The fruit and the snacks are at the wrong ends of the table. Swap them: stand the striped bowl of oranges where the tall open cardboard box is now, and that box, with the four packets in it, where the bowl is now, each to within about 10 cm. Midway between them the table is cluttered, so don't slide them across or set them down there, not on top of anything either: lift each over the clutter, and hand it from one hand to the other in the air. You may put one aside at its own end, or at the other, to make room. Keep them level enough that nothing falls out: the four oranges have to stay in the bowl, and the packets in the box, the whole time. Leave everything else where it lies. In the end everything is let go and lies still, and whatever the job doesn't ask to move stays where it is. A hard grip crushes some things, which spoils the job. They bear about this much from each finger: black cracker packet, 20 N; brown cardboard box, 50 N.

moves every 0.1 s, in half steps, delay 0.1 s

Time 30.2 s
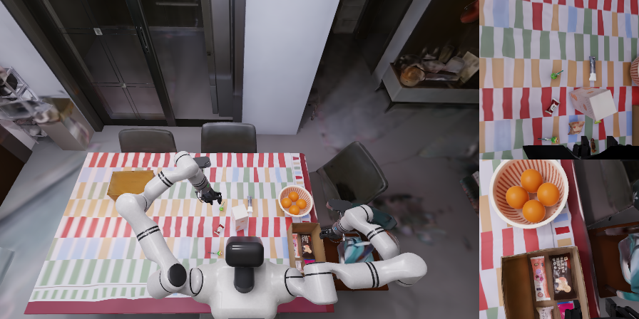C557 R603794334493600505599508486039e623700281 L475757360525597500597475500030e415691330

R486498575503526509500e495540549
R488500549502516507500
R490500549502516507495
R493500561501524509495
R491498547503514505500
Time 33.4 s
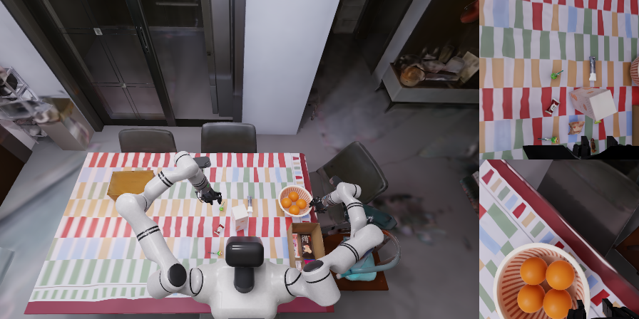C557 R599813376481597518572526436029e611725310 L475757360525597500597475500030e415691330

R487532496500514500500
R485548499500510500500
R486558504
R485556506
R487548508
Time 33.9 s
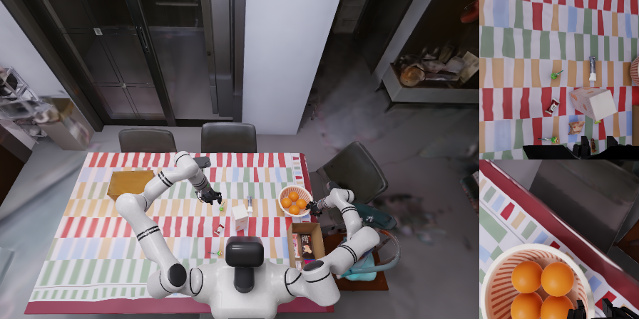C557 R597824376483597519566526430029e610730310 L475757360525597500597475500030e415691330

R488534511
R489528507
R492514506499500502470
R495504503500500500470
R495498503500500500482
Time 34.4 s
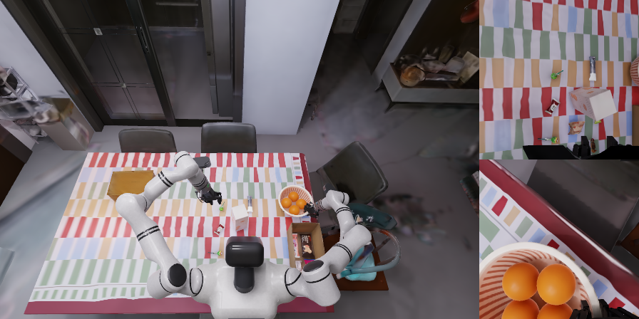C557 R595831377483597519566525430011e606734312 L475757360525597500597475500030e415691330

R501498504
R501498503
hold
R501484503
R499470502
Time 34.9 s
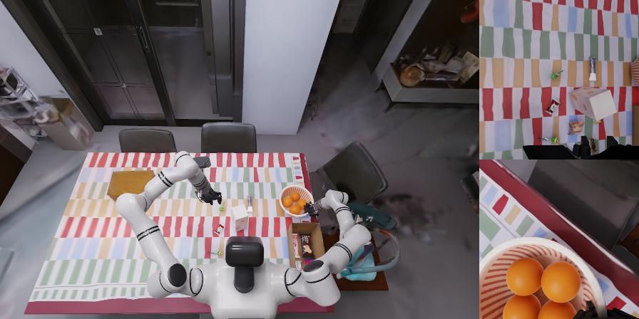C557 R595831377483597518567525430005e606733312 L475757360525597500597475500030e415691330

R501444504
R502426507
R504412508
R502408507
R499420508e514470496
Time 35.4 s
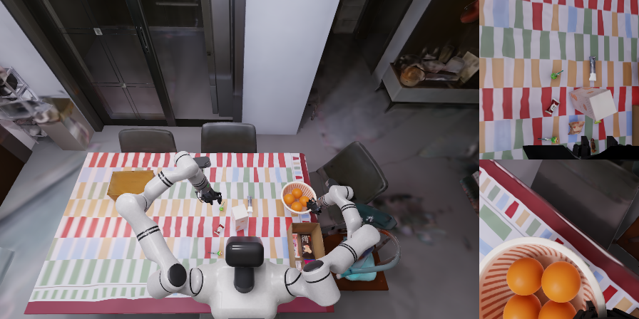C557 R595816377483597518566524429005e610727311 L475757360525597500597475500030e415691330

R499438508e507480498
R501468504
R501486504
R496492507
R496494507
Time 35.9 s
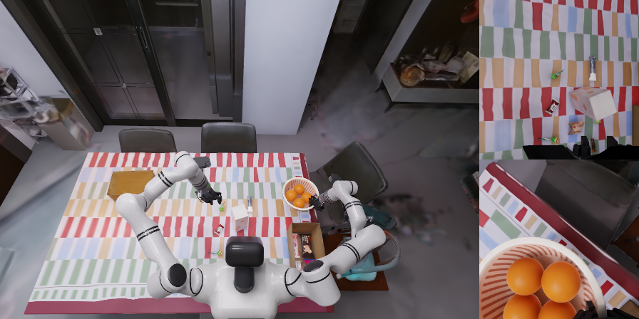C557 R595807377483597518566524429005e612723310 L475757360525597500597475500030e415691330

R496494507
R496494507
R496494505
R499496504
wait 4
R490480499500496500496
R478460497500492500496
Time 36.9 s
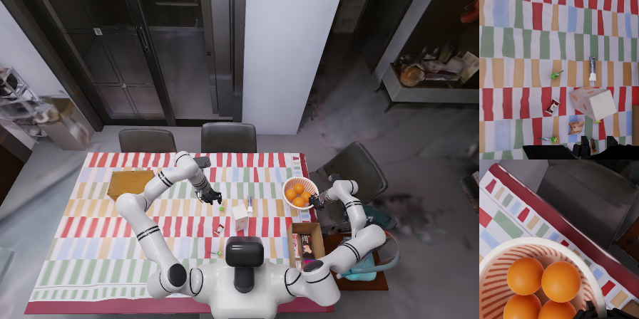C557 R595805378483597519567525430005e612722310 L475757360525597500597475500030e415691330

R460432493500484500496
R453416489500480500496
R440410489500476500496
R433414487500474500496
R431434486500476500496
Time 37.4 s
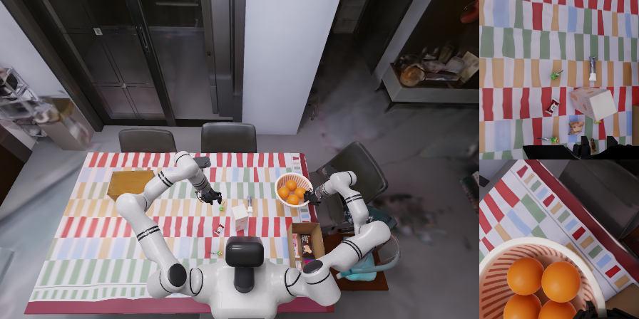C557 R583787375480597516577526442005e612714313 L475757360525597500597475500030e415691330

R437454486500478500496
R442464485500478500496
R461476489500486500496
R456484492500486500496e483506520
R447488487499482497496e477508526
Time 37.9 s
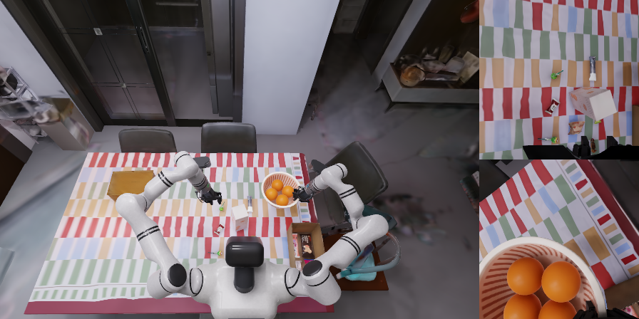C557 R568776373477596512586526456005e609709318 L475757360525597500597475500030e415691330

R425486484500476500496
R451492488500486500496
R454500487498486499496
R444504484498482499496
R424502482498476499496
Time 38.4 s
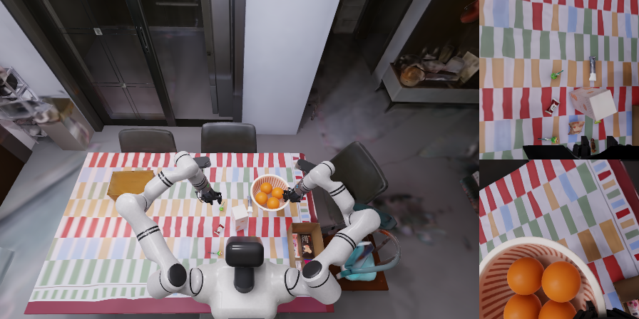C557 R554774370476597509592526470005e604710323 L475757360525597500597475500030e415691330

R452502486498484499496
R452502486500484500496
R444504486500482500496
R424502482500476500496
R451502488498486499496
